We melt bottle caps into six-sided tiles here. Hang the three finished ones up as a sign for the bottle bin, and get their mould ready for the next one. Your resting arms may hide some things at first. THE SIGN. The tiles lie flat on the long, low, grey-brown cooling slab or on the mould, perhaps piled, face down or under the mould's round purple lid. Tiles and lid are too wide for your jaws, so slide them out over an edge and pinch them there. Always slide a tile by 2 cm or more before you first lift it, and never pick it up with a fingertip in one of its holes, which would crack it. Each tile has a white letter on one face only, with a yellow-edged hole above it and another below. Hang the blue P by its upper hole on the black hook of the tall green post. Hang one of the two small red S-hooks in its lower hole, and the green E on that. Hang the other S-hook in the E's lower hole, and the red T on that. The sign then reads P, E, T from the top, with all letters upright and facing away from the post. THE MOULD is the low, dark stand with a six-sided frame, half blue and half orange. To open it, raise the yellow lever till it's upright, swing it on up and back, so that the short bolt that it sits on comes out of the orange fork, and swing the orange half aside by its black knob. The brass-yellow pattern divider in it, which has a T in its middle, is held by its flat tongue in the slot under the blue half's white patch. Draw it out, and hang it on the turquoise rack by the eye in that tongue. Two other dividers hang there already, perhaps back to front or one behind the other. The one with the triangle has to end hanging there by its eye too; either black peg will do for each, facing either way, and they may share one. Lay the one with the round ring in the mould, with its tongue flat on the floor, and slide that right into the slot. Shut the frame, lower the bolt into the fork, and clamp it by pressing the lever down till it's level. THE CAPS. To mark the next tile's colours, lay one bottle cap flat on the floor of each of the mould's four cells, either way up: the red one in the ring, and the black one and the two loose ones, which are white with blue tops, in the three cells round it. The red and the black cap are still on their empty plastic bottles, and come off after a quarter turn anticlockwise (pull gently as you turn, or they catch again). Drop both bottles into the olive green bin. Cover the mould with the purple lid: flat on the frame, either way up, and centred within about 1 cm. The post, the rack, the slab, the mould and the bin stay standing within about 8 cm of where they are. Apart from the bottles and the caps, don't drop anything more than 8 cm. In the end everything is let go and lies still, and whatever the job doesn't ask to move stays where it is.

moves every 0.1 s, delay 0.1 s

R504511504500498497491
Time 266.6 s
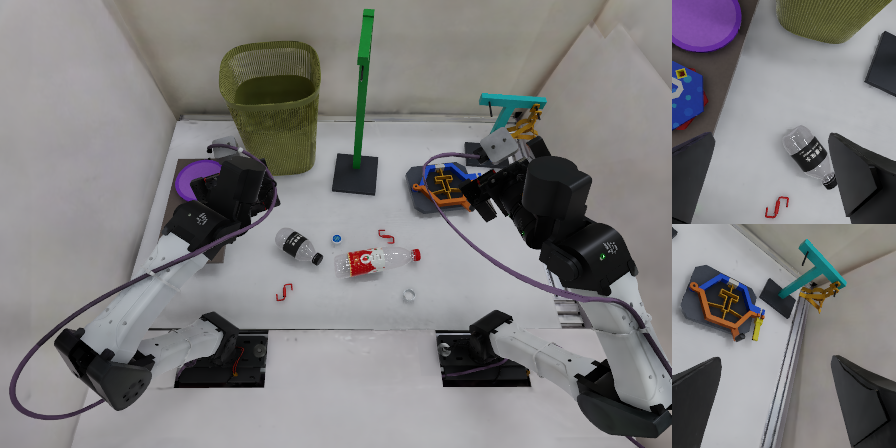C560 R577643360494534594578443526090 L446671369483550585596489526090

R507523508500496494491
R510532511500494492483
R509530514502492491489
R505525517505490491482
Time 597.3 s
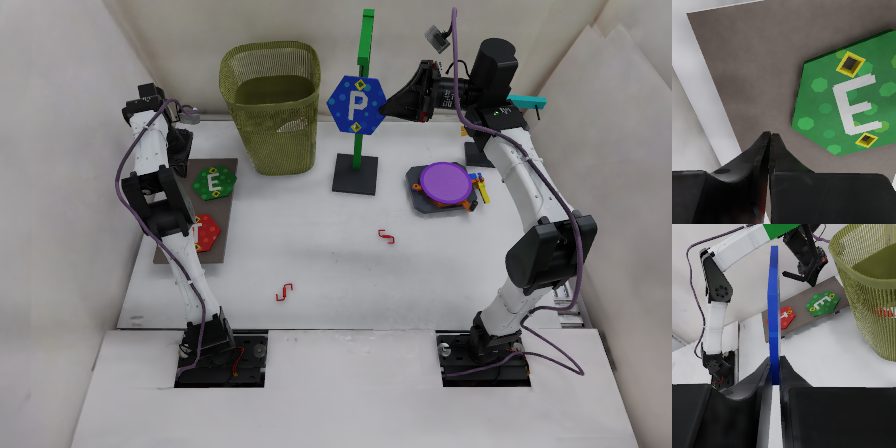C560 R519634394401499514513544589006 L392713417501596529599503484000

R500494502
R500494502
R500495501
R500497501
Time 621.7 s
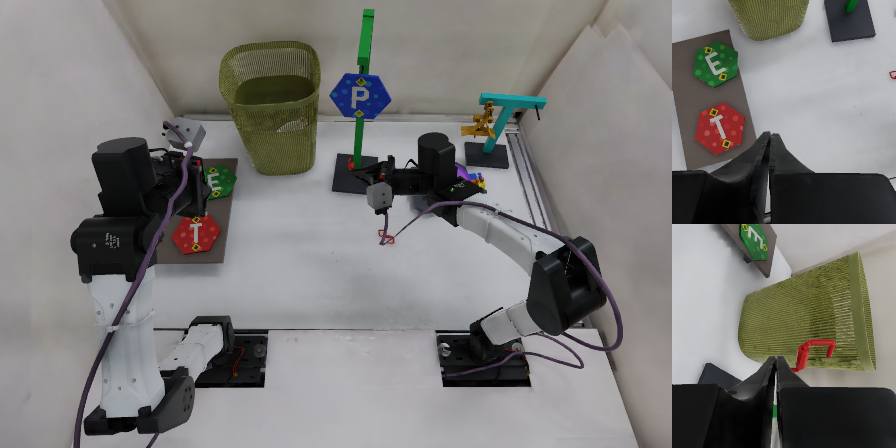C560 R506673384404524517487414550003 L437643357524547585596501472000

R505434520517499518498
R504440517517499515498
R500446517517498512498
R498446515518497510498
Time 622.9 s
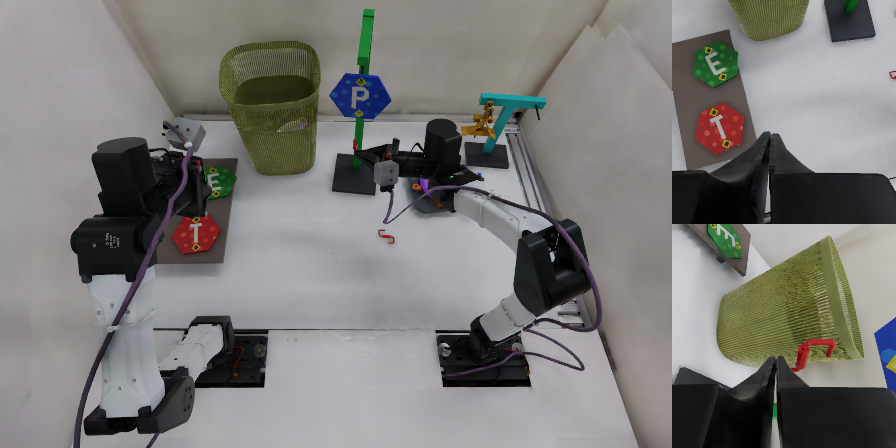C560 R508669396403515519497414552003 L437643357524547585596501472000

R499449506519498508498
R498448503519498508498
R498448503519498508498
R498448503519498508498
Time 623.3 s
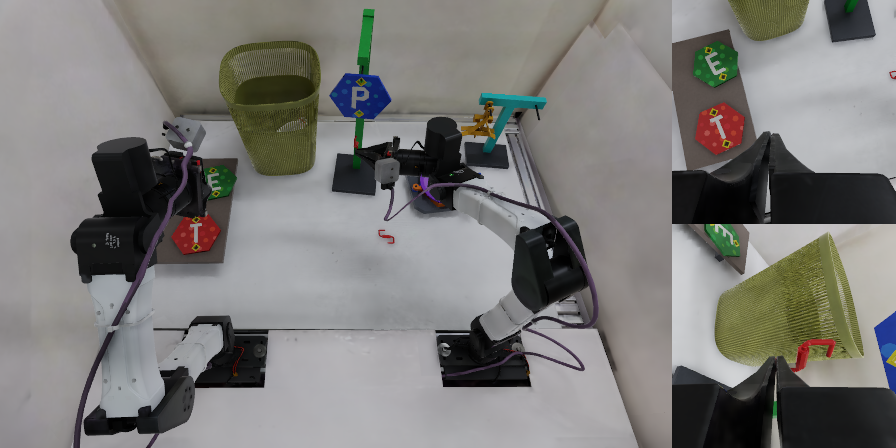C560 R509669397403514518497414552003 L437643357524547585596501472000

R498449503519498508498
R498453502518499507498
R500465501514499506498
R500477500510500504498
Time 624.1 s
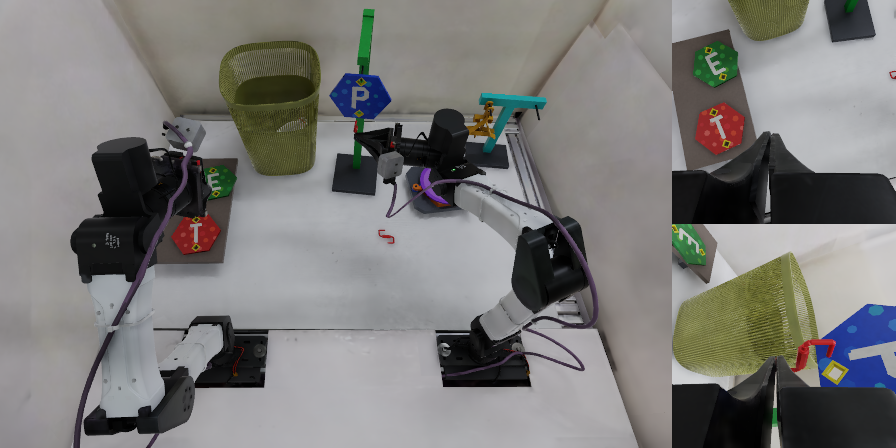C560 R508657398402505518502407537003 L437643357524547585596501472000

R501496499
R501498499
hold
R500503501
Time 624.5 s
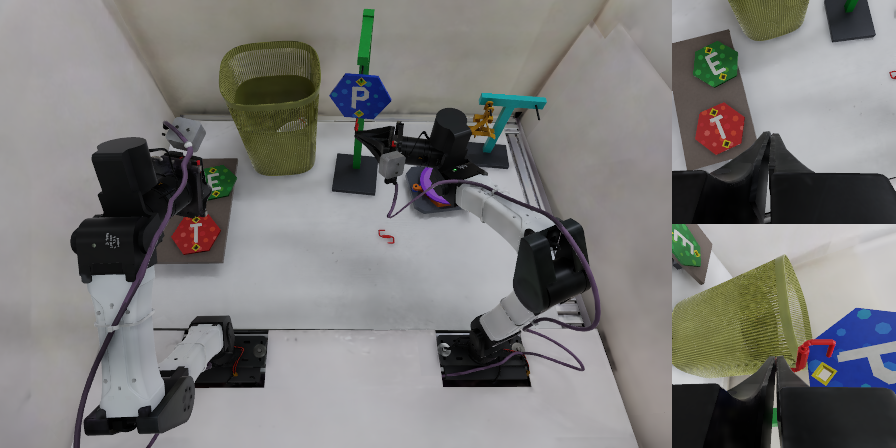C560 R508655397402504518503407536003 L437643357524547585596501472000

R500504501
R500504501
R500504501
R500504501
R500504501
R500504501
R500504504
R501504507
R501504507
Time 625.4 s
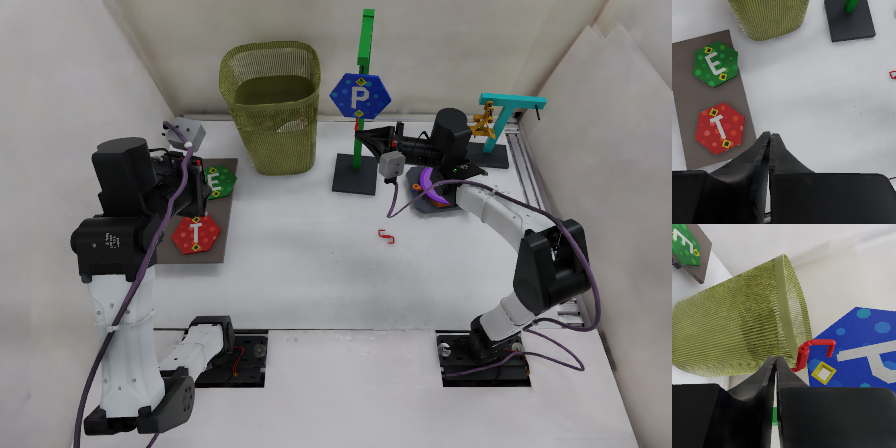C560 R508656398402504518503407536003 L437643357524547585596501472000

R501504510
R501506512499500498498
R501507511
R501509512
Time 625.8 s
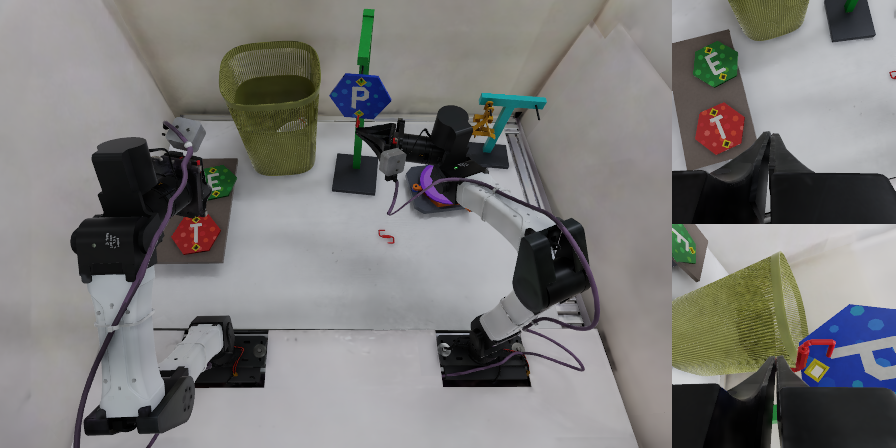C560 R509654399402504519503407535003 L437643357524547585596501472000

R501511511
R500511510
R499511508
R499509505
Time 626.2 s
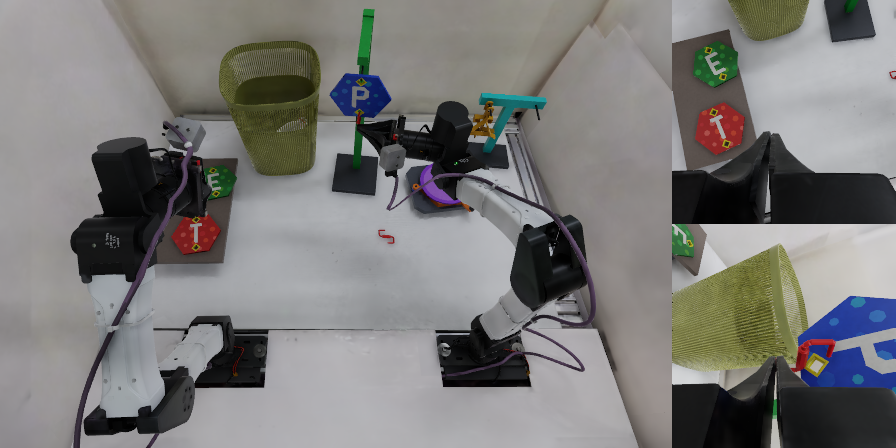C560 R509655401402505520503407536003 L437643357524547585596501472000

R499507504
R499507503
R499507503
R499507503
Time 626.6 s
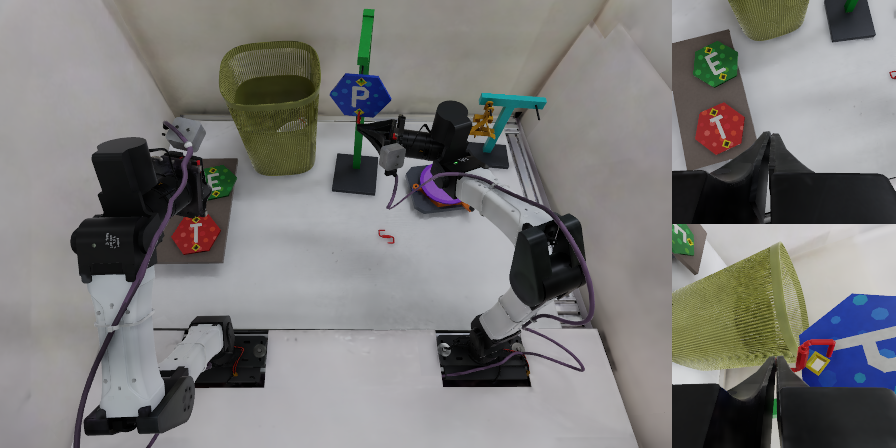C560 R509655402402505520502407536003 L437643357524547585596501472000

R499505501
hold
R499499498
R499499499
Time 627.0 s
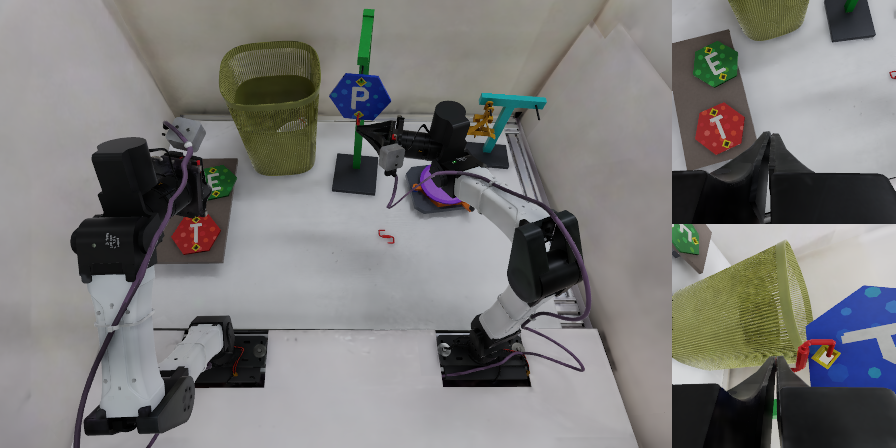C560 R509657403402506519501407537003 L437643357524547585596501472000

R500499499
hold
R500499497
R499499495501500502498
R499499495
R499499495
R500502498
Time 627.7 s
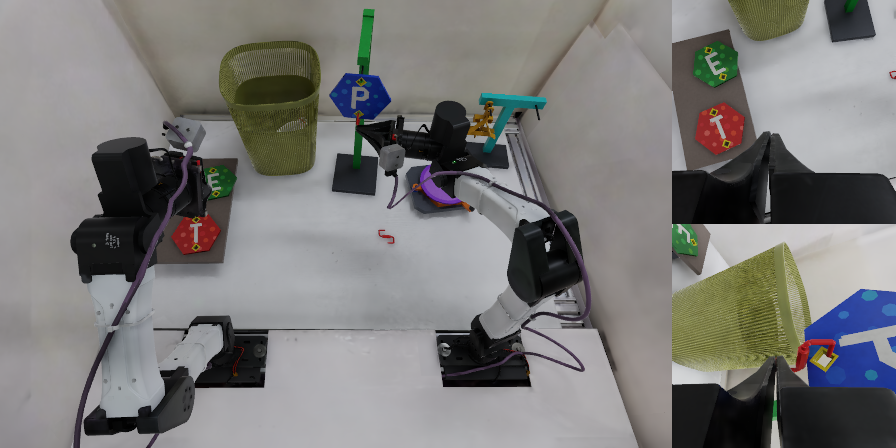C560 R509656403402505519502407536003 L437643357524547585596501472000

R501503499
R502503502
R501504503
R501505504
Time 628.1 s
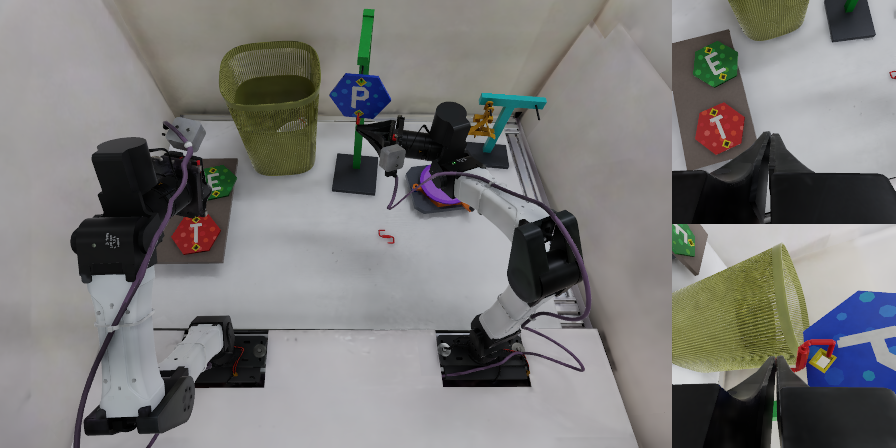C560 R509656403402504519502406535003 L437643357524547585596501472000

R501506506
R501506506
R501505505
R501503504
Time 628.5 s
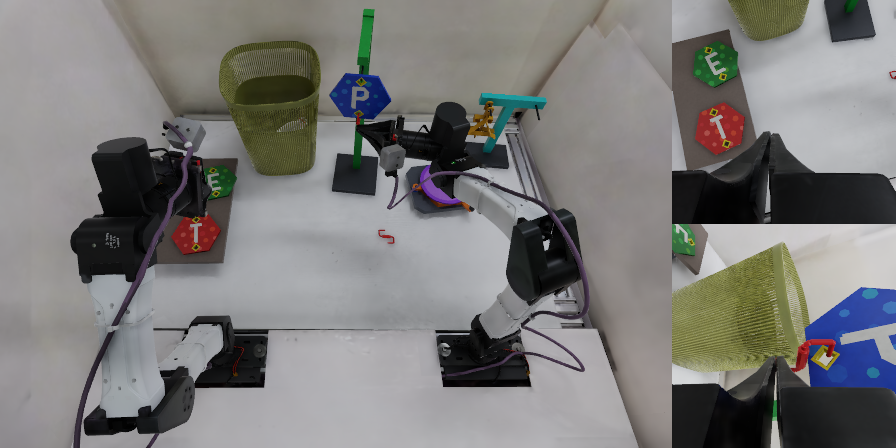C560 R509657403402505519502407535003 L437643357524547585596501472000

R501501503
R501501503
R500501503
hold
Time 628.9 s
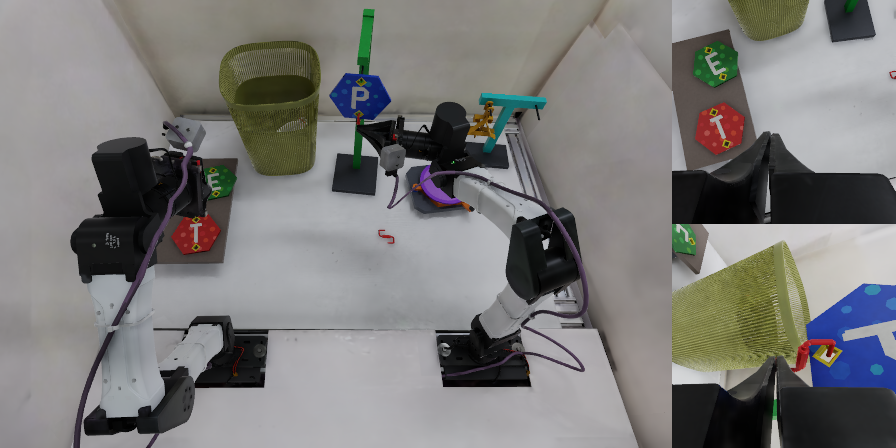C560 R509658404402505519503407536003 L437643357524547585596501472000

hold
hold
R500497500
R500498500
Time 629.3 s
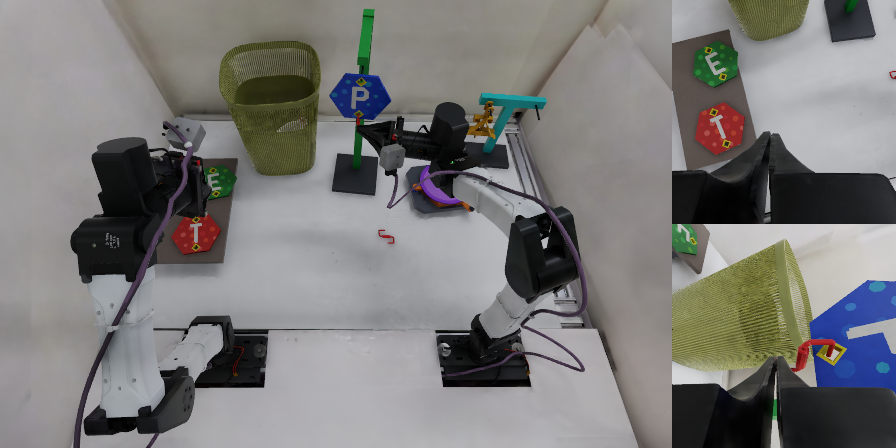C560 R509658404402505519503407537003 L437643357524547585596501472000

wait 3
R501500502
R501501505
R501502507
R501504508
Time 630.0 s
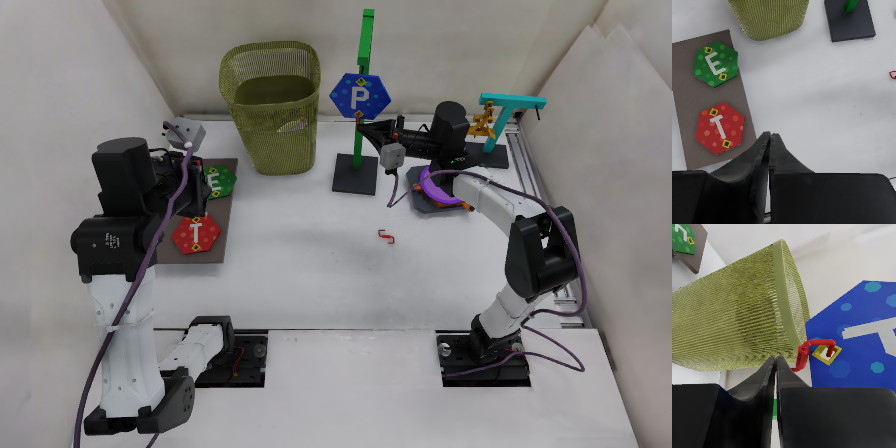C560 R509658405402504519503407536003 L437643357524547585596501472000

R501504505495500500498
R501502501492499501498
R500501499488499502498
R500503497485499502498
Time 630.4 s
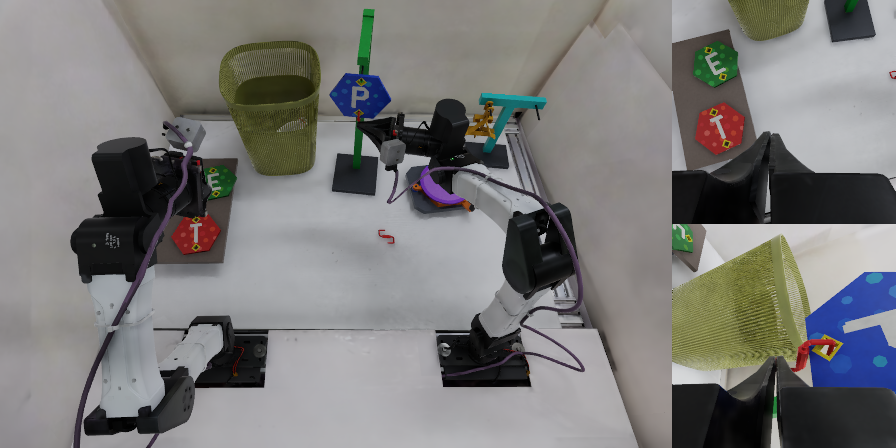C560 R510658407402504519504408538003 L437643357524547585596501472000

R500505497483499502498
R500506497482500501498
R500506496480500501498
R500506495479500502498
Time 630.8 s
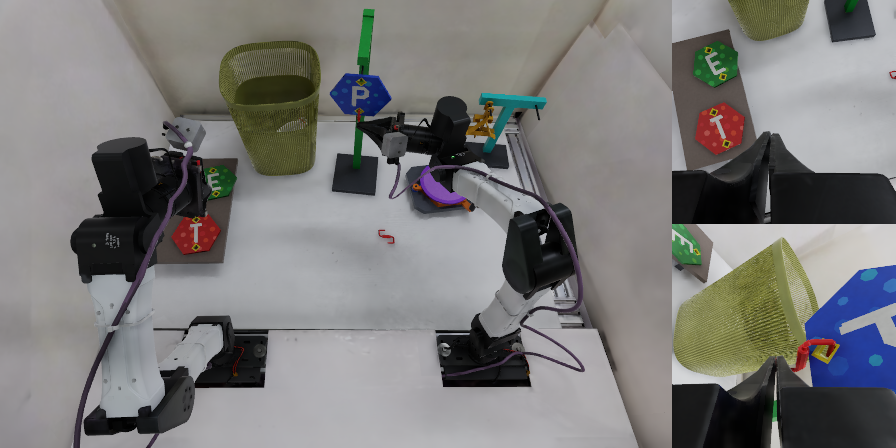C560 R509657406402503518506413549003 L437643357524547585596501472000

R500506493478500502498
R499506492477500502498
R499504490481500502498
R499501489485500501498
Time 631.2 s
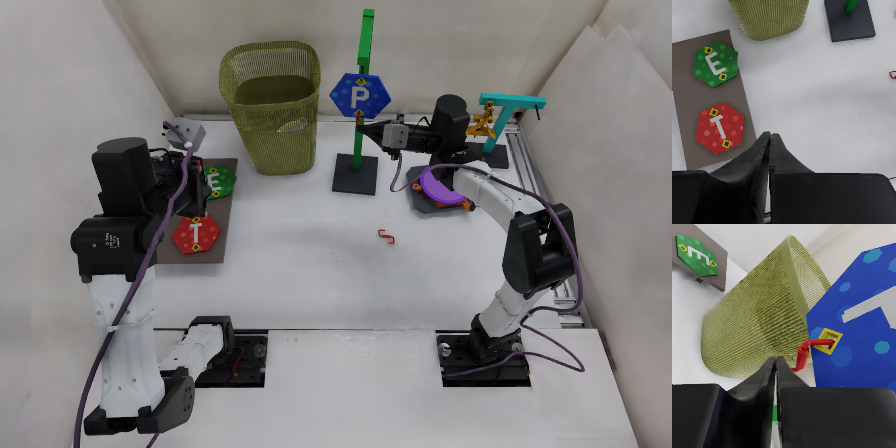C560 R509659405402504517508423564003 L437643357524547585596501472000

R499500489490500501498
R500499491493500500498
R501499492495500500498
R501499492496500499498
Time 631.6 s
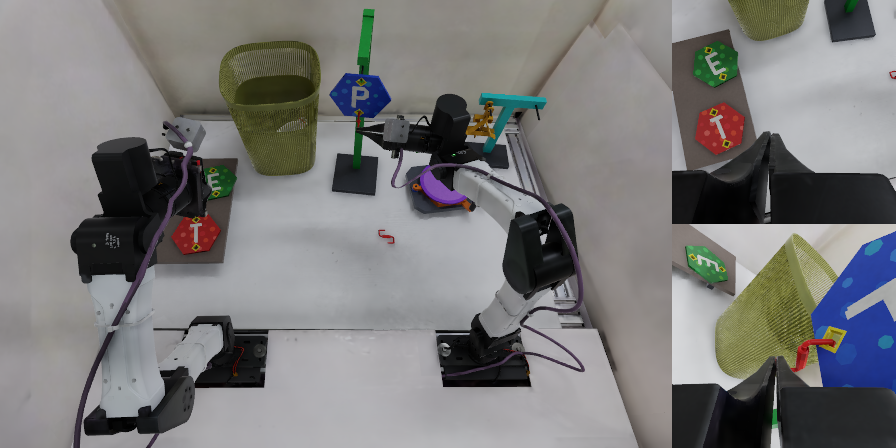C560 R509660404402504517509429570003 L437643357524547585596501472000

R501499492497500499498
R501499492
R501499494
R501500496
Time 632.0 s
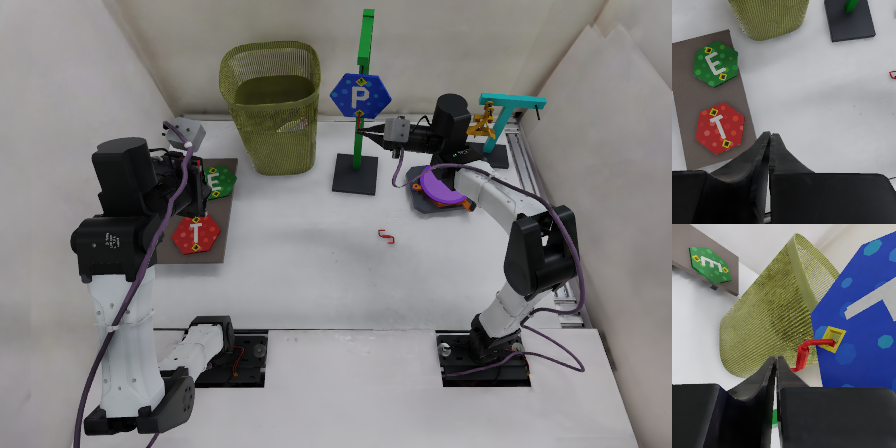C560 R510659403402505517509431572003 L437643357524547585596501472000

R500501498
R500502499
R499502500
hold
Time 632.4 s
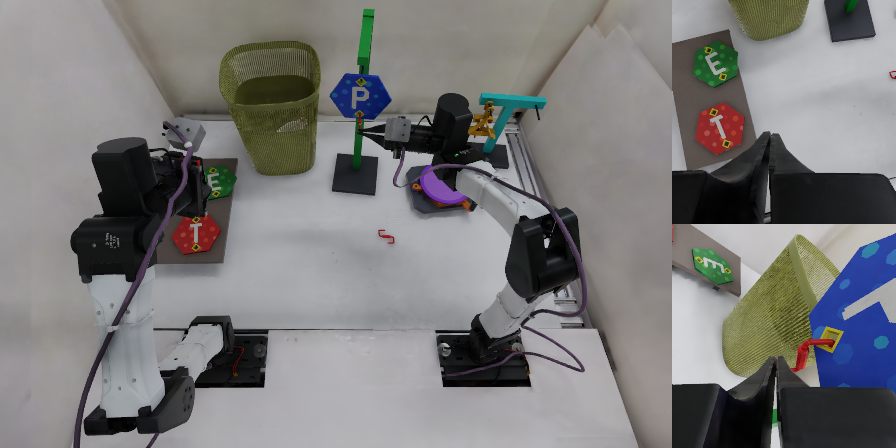C560 R510659403402505517509431572003 L437643357524547585596501472000

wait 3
R500501500500500500514 L493510509497499500500
R500501500501500500508 L486520517494498501500
R499500500501500500507 L481530526491498502500
L481534532489500503500
L483532535490502503500
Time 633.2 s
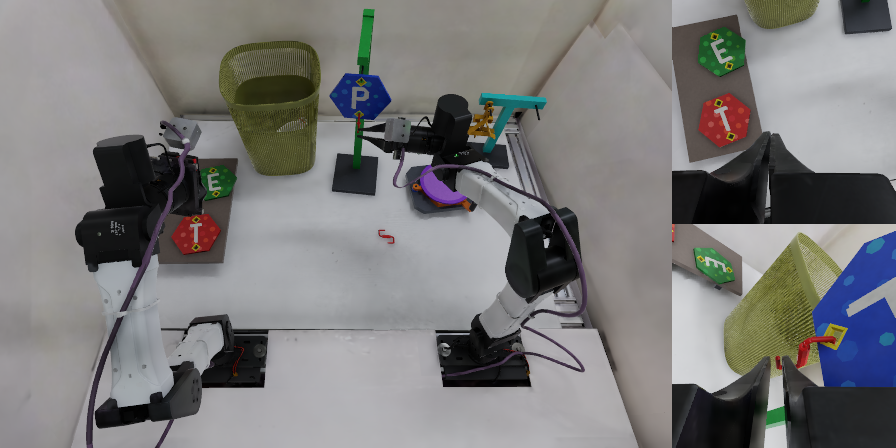C560 R510660402402506517509432573011 L432651361519555581597500477000

L482529534492502503500
L487518525497502503500
R502498500 L487518524497502503500
R504499500 L486517525497501503500
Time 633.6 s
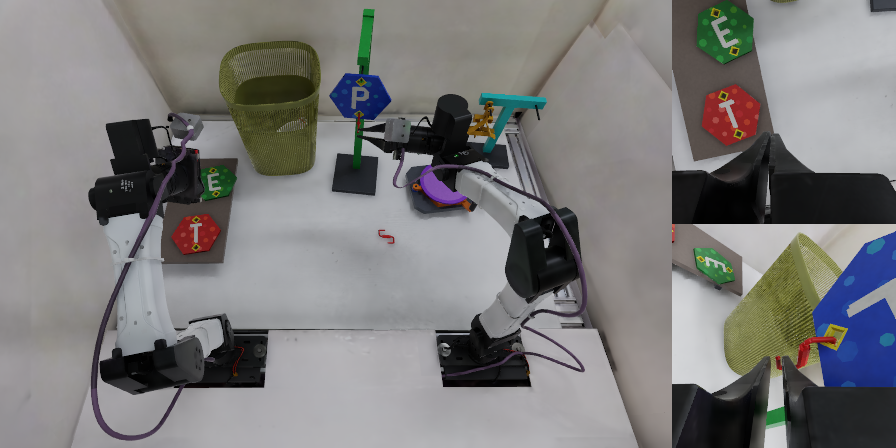C560 R510660402402506517509432573011 L427660370517565574598499478000

R506499499 L482524530495500503500
R506499499 L485521525495500502500
R507498500 L484523525495500503500
R508497500 L483521525495500504500
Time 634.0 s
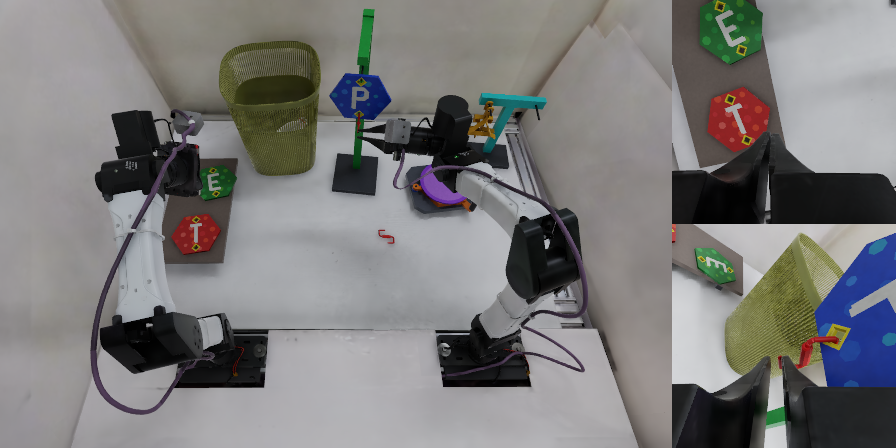C560 R510660402402506517509432573011 L422668377516571569598498479000

R509498499 L479524529494499504500
R513499498 L475530532492498505500
R517499498 L474528533493498505500
R518499498 L476519530496498506500
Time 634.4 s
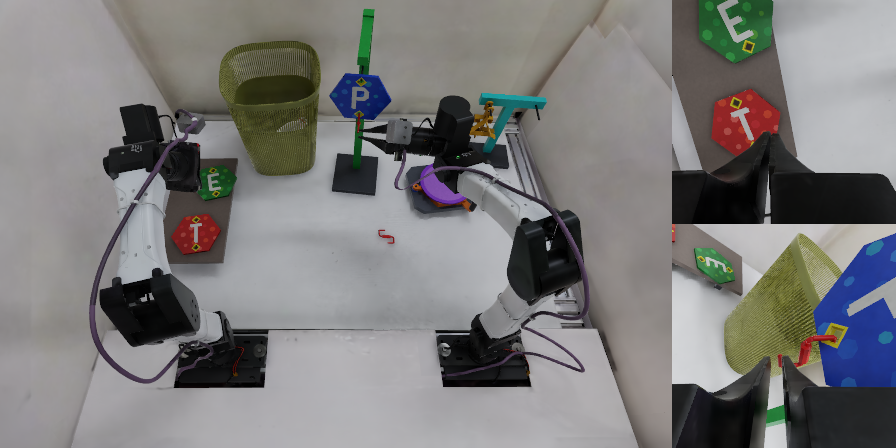C560 R512660402402506518509432572011 L417680385514579560598497480000

R520499497 L475515531497498506500
R520499496 L475514533496498506500
R519500496 L477512529497499506500
R518500496 L476517529495499506500
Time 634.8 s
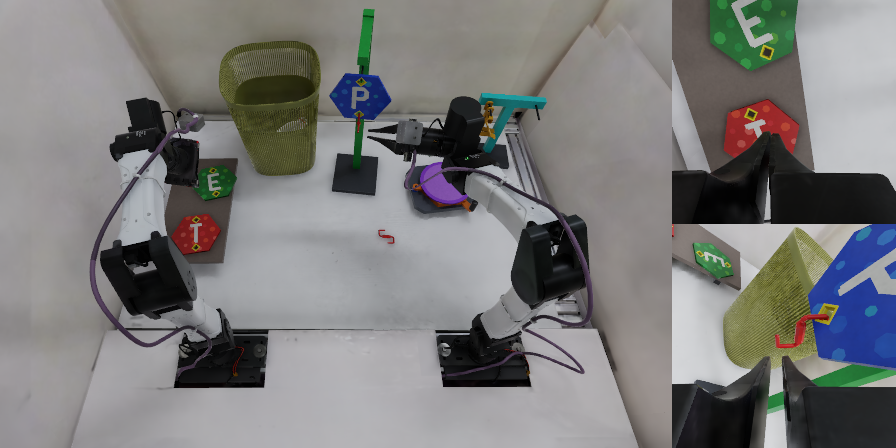C560 R516659401402505519510431572011 L412686392511583555598498482000

R518500495 L476519527495498506500
R515501495 L478513525496498505500
R511501496 L478516525495498505500
R506501497 L477518526494498505500
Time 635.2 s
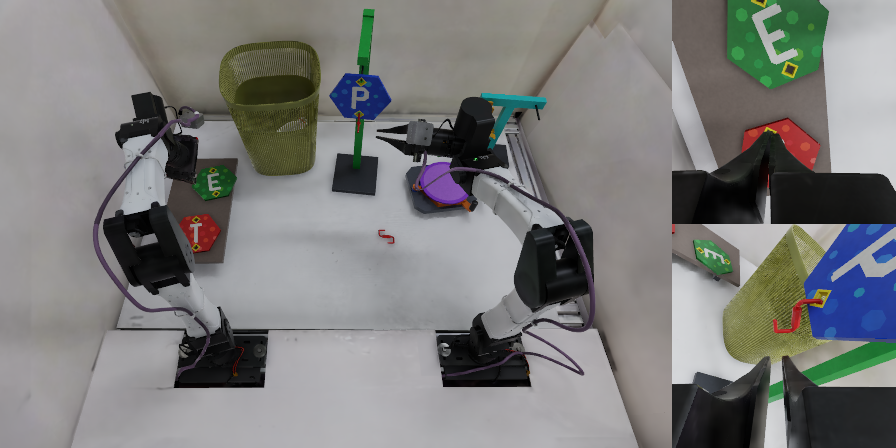C560 R521659401402505519510431571011 L407694400508587548599500484000

R504502497 L481512521495499504500
R504503498 L480516519493499504500
R504503499 L481518516492498504500
R504502499 L479519519492498504500
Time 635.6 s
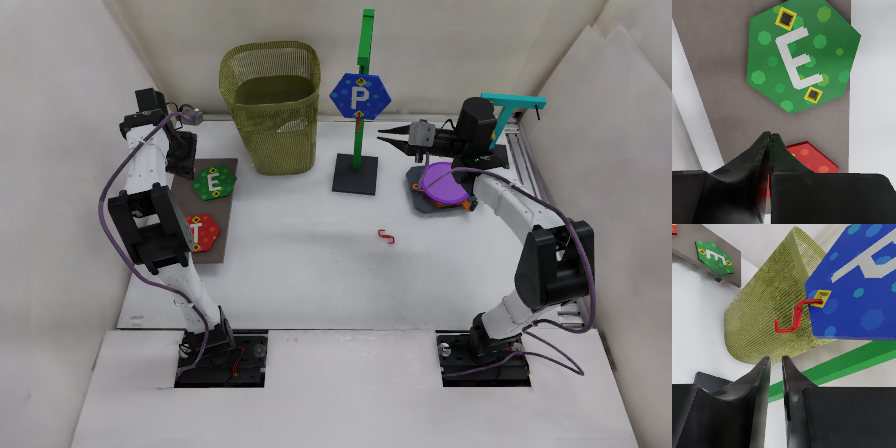C560 R521659400402505517509431572011 L401701408505590543599502485000

R503501500 L479522519491498504500
L481522514490498503500
L482519512490498503500
L484516510491499503500
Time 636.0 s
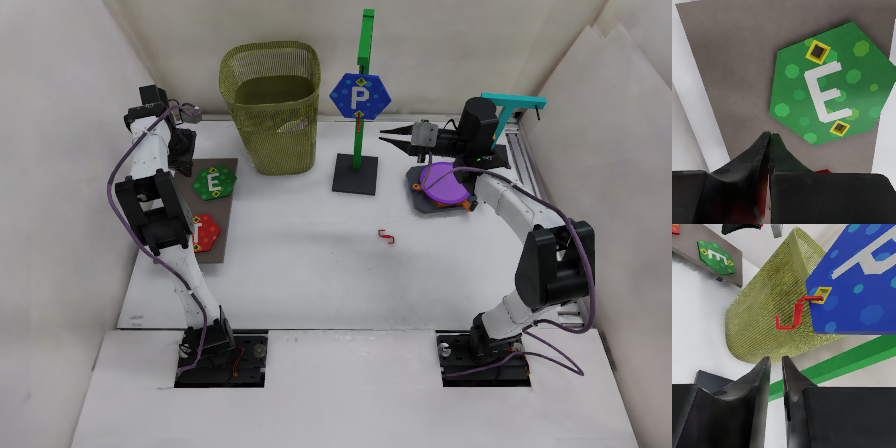C560 R522659400402505517509431571011 L396709415502593538599503487000

L485515508491499503500
L489511502493499503500
L493512497494499502500
L496511493495500501500
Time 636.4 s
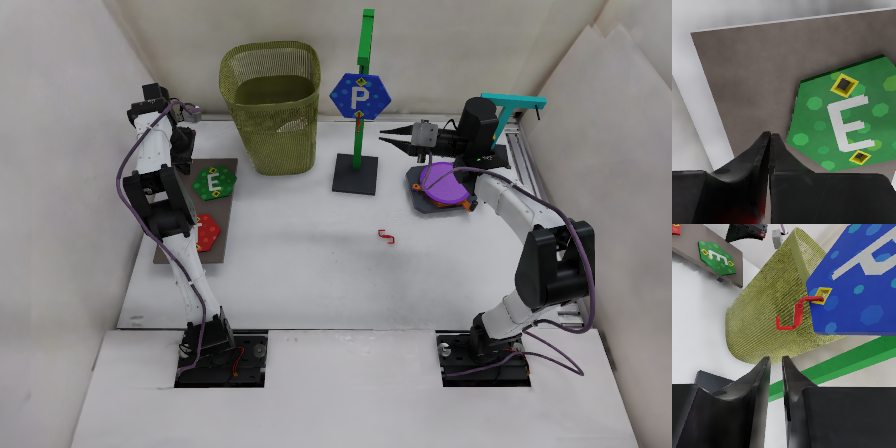C560 R522659400401505516509431572011 L393714420499595532599505488000

L497511494496500501500
L497514494496500501500
L497515495496500501500
L497515496497500501500
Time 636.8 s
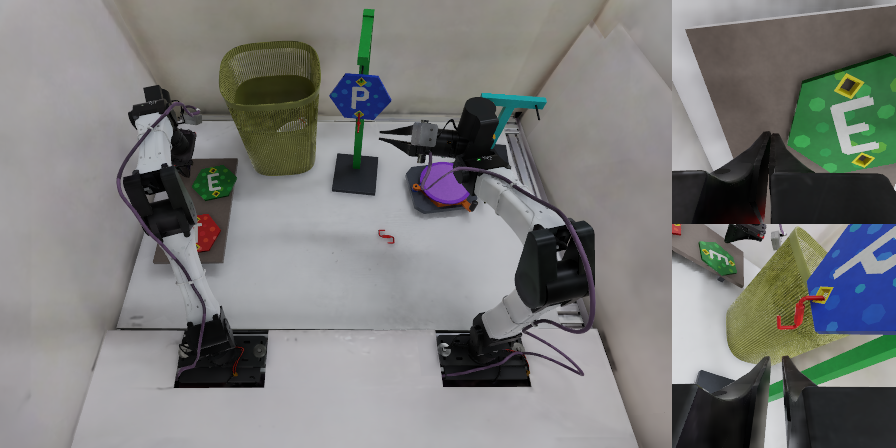C560 R522659400401505516508431572011 L393716420499595531599505488000

L497514497
L497515497
L497514497
L497509498
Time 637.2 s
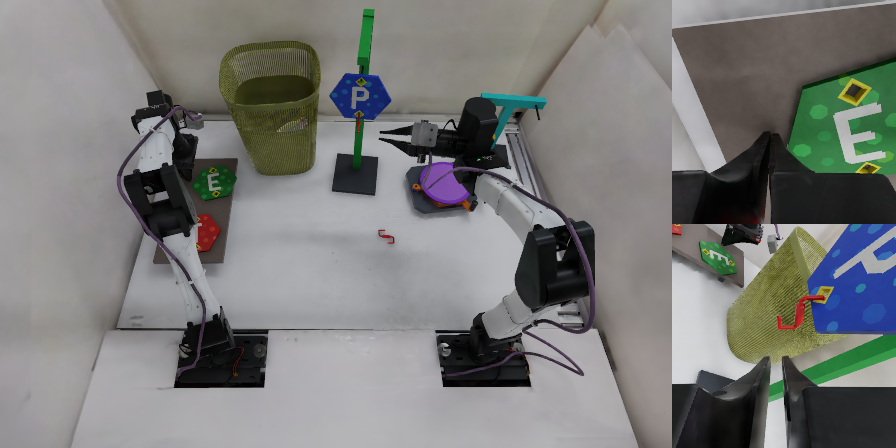C560 R522659400401505516508431572011 L393720419499595530599505488000

L497506498
L497503498
L497503498
L497503498
L497503498
L497503498
L497503498
L498503498
L498503498
L498503498
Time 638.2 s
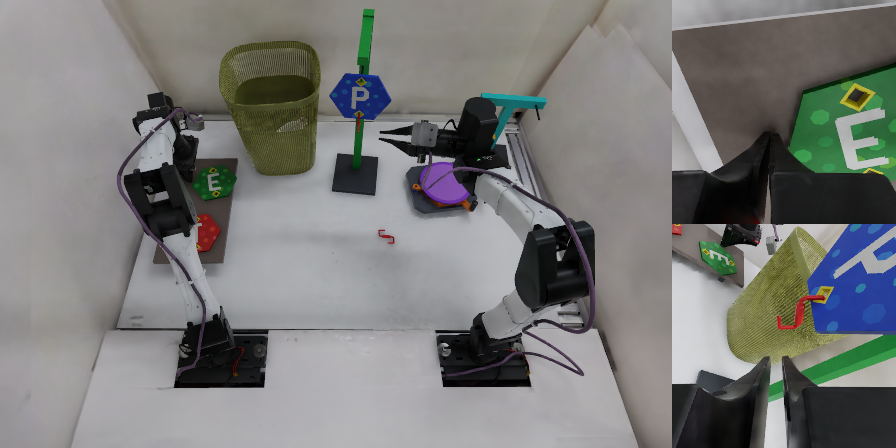C560 R522659400401505516508431572011 L393720419499595530599505488000

L498503498
L498503498
L500502498
L502502497
L503502497
L505501496
